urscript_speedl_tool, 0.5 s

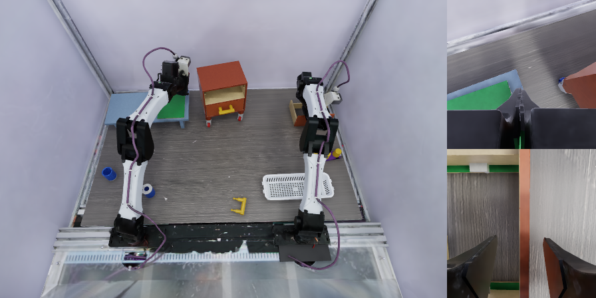R 412 875 684, 66 75 5, 6 2 -100, 48. L -183 798 799, 23 57 79, 96 1 -29, 0. Camera 929, -1 86 51, 100 1 0

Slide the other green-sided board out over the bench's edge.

speedl(in_tool([0.001, -0.001, -0.001, 0.00, -0.01, 0.01]), a=5) # right
rq_move(120) # right
speedl(in_tool([-0.006, -0.052, 0.001, 0.07, -0.02, -0.05]), a=5) # left
rq_move(255) # left
